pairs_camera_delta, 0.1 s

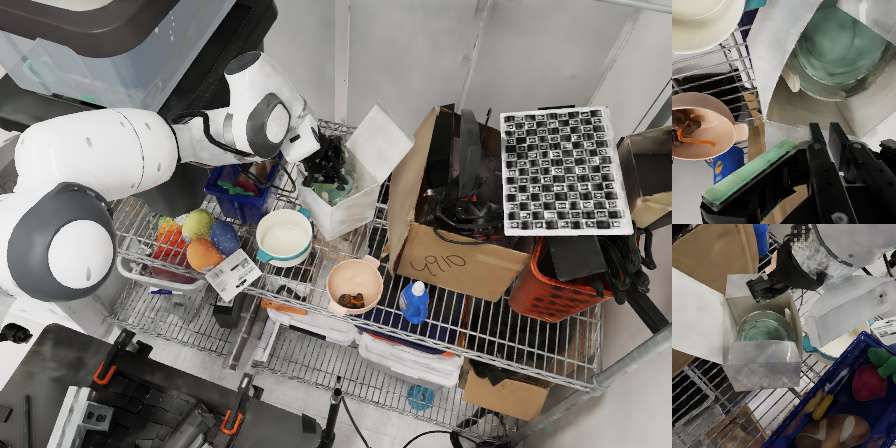R 10 -86 1090, 46 52 72, 45 -83 32, 12. Camera 1038, 1 -54 -84

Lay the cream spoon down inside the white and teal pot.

position x=-9 y=-7 z=-1 rotation rx=-8.1 ry=-16.9 rz=-14.0 grip=+7
